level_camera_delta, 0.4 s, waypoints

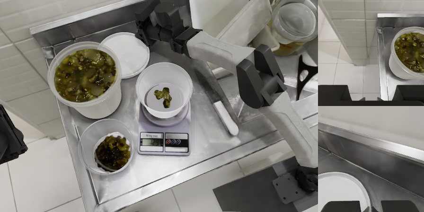R -77 748 584, -76 40 52, 58 4 82, 3. L -307 520 141, -27 69 67, 93 0 37, 21. Camera 764, 0 92 38, 100 0 0

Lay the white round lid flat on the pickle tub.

R503469507504499503497 L500500500500500500499
